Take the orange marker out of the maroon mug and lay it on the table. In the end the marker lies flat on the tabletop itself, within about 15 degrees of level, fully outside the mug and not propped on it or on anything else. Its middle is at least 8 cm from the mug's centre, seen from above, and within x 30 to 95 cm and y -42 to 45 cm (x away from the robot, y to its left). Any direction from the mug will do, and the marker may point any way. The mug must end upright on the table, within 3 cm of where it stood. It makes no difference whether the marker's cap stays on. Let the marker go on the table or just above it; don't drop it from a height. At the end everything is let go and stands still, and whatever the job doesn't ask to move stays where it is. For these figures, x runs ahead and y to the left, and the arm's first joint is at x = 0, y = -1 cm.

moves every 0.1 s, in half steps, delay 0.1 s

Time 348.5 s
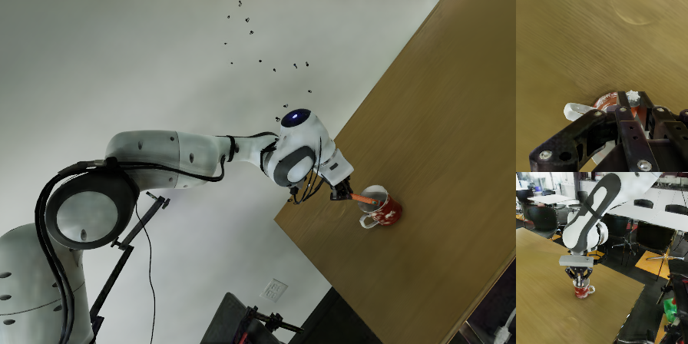C526 R448643391482598510546499589015e394501323

R448404515483504473490
R469444499490504483490
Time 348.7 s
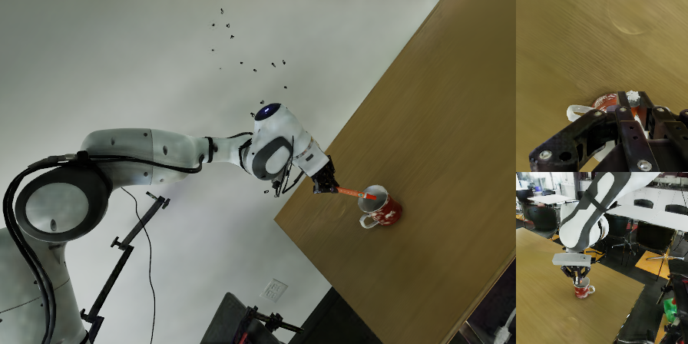C526 R443635394487599507545500589015e388496324

R499482483493506490490
R521502475494506492490
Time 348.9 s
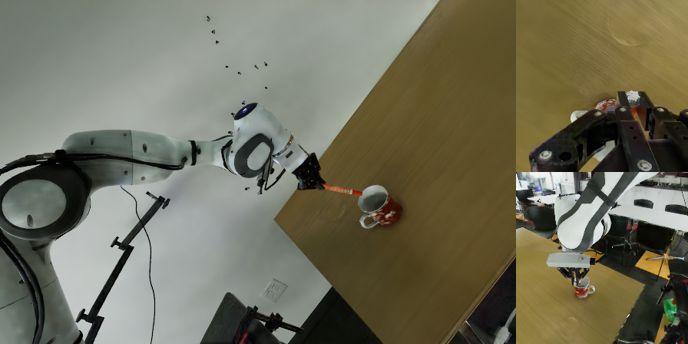C526 R438630396490599505545500589015e383491324

R528508480497506493490
R523504492497504493490
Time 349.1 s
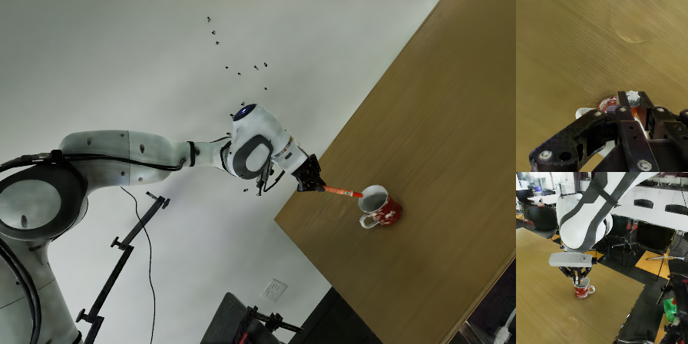C526 R439630394491600504546501589015e382490324

R513502500
R507502506
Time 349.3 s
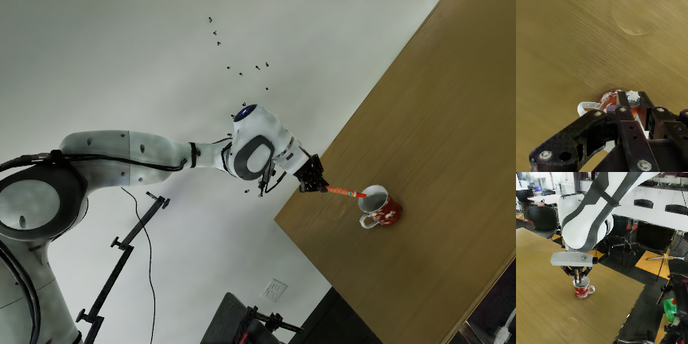C526 R441631392493600503547501588015e383490324

R503502507
R502502508
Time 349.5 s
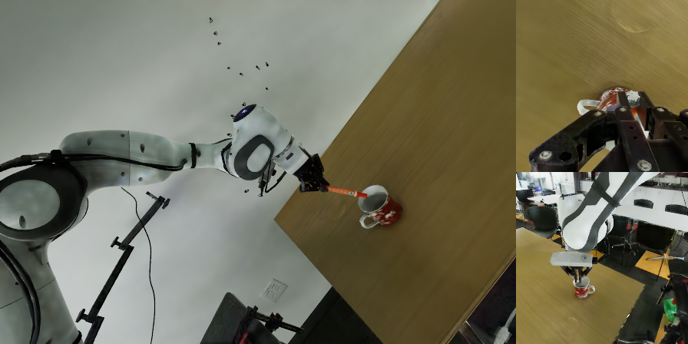C526 R441631392494600503547500588015e383490324

R501502506
R501502506
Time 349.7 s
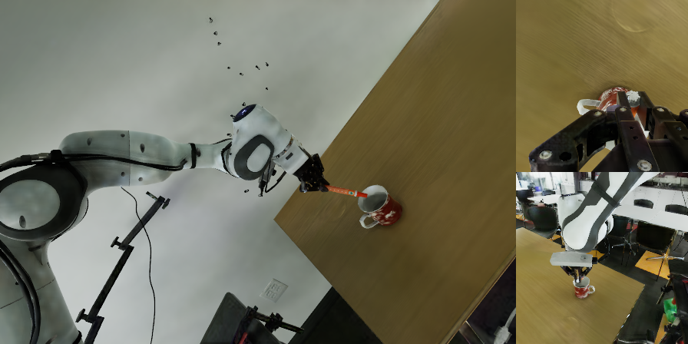C526 R441631392494600503547500588015e383490324

R501502506
R503502505
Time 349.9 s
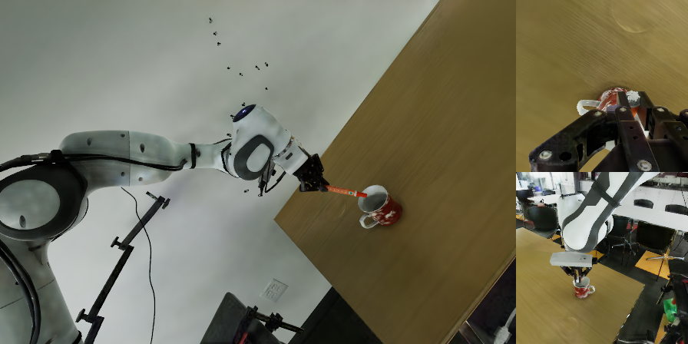C526 R441630392494600503547500588015e382490324

R504502505
R503504503
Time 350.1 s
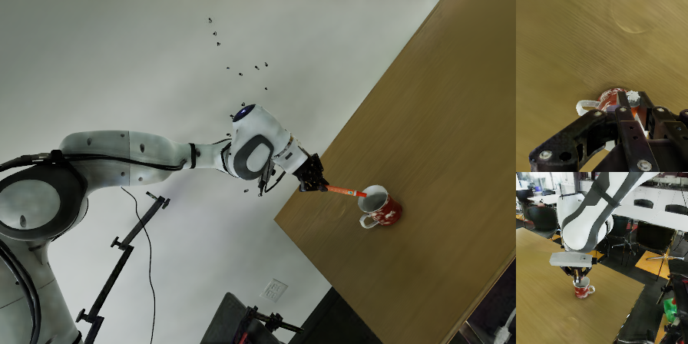C526 R441630393494600503547500588015e382491324

R503504501
hold
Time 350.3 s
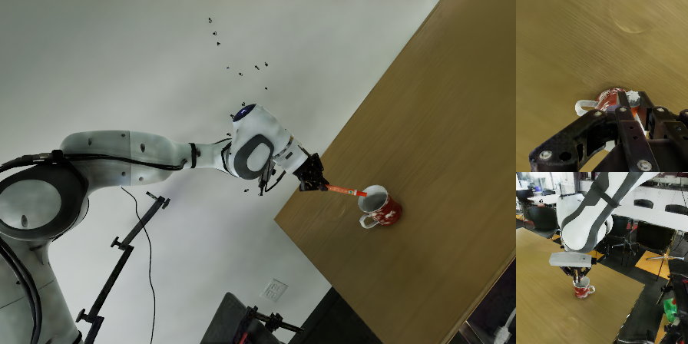C526 R441631393494600503547500588015e383491324

hold
hold
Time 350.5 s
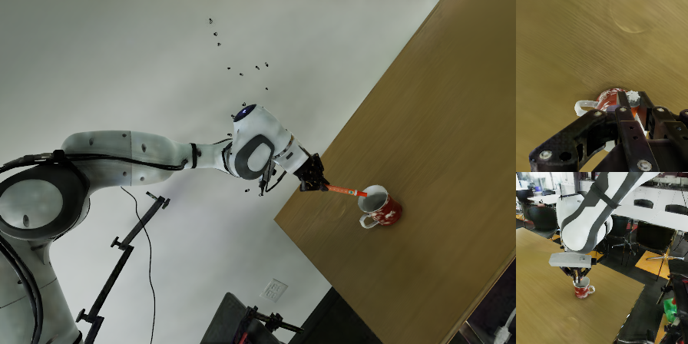C526 R441631393494600503547500588015e383491325

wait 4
R488506475497500493490
R479516450491500485490
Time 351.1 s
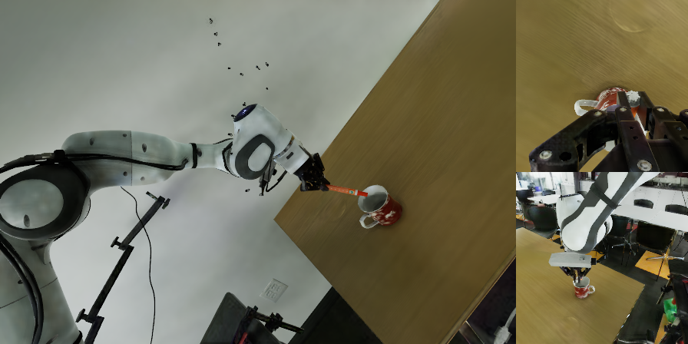C526 R442631393494600503547500588015e382491325

R468526427486500474490
R457532412483500468490
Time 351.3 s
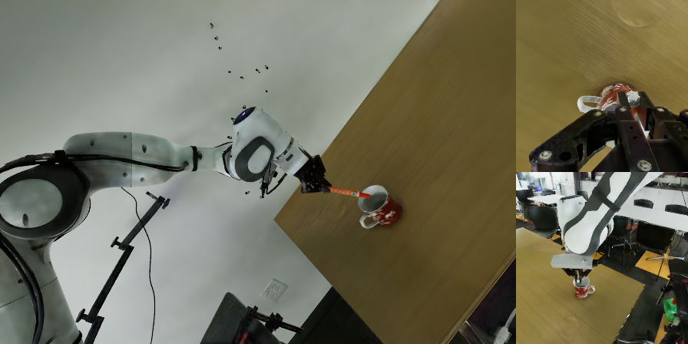C526 R442633390498600500547501588015e381491326

R454524420487500473490
R456524419487500473490
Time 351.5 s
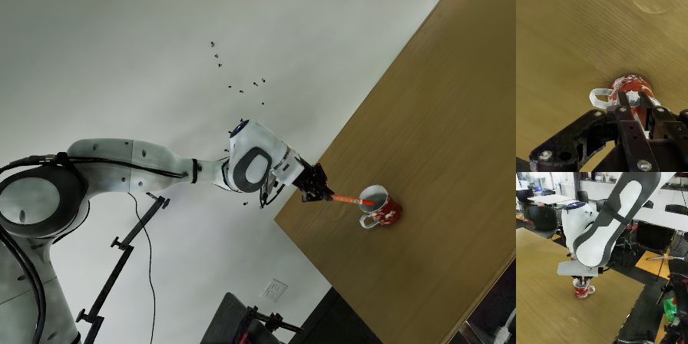C526 R439637384509599494547501588015e375491328

R460528415487500471490
R471524423490500474490
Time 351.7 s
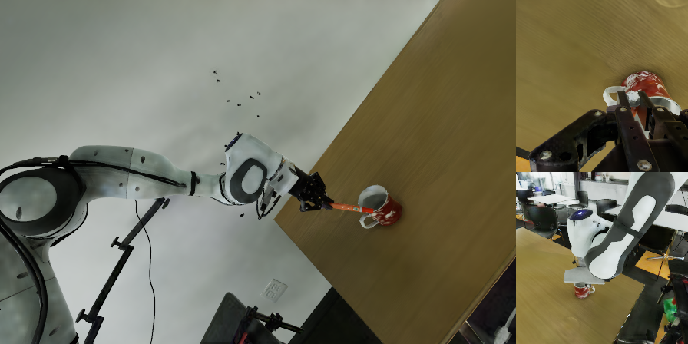C526 R437639380514599491547501588015e371491330

R472542429489498472490
R475556432487498471490
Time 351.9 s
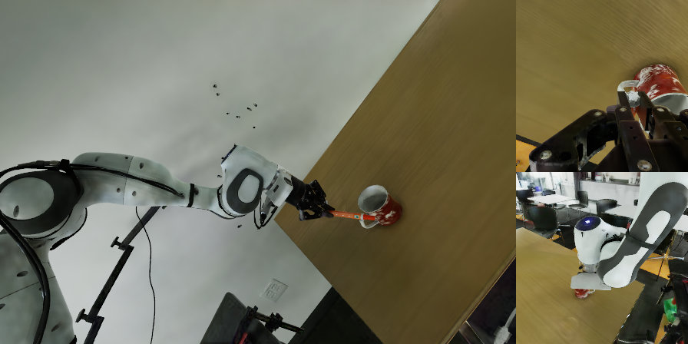C526 R435641375521597488548501588015e366491332

R480558439487498473490
R484572446487498473490
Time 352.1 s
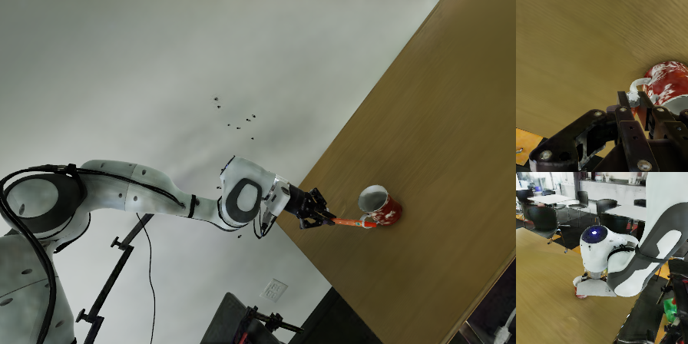C526 R433644371527595484548501588015e360494335

R490580454488498475490
R496582458488498475490
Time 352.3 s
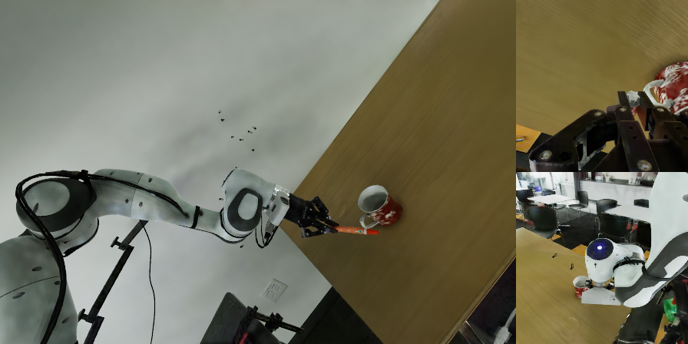C526 R431650368533593481548501588015e354499339

R501588464489498476490
R504586476493498479490
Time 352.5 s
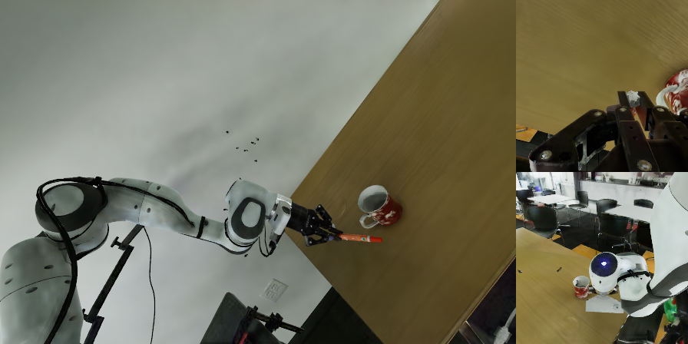C526 R430656364538590478547501588015e349506343

R508580485494498483490
R511568490496500486490
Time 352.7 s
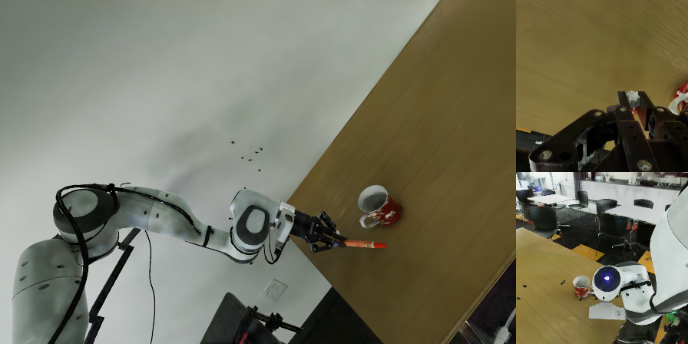C526 R429662362543587476547501588015e345513345

R511556495498500490490
R510546498499502494490
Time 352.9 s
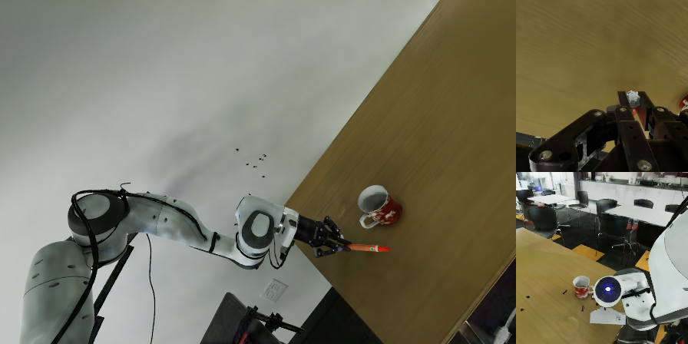C526 R429667362546585475546501589015e343519347

R507538497
R505532496
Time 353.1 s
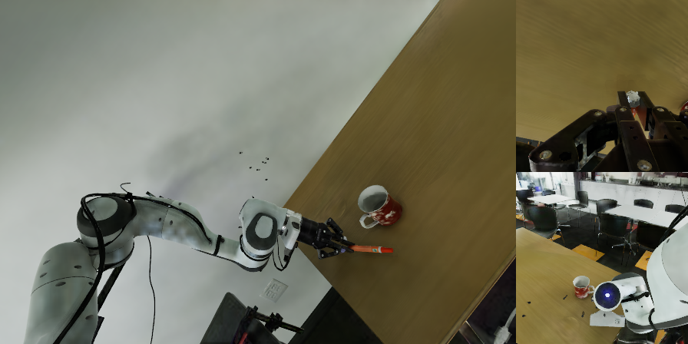C526 R430670362547584474546501589015e342523348

R501528493
R498524492
